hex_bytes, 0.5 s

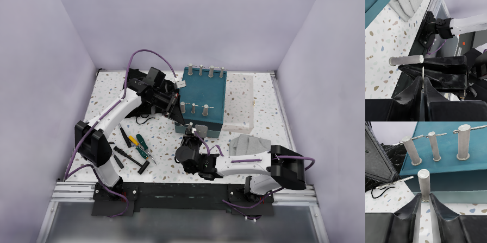R 18 776 407, 2 8 100, 97 23 -3, 13. L -10 723 420, 85 47 -23, 31 -81 -50, 2. Camera 979, -1 87 50, 100 1 0

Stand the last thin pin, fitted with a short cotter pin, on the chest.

800800800800800800FFF80A8088038027FB809FFF
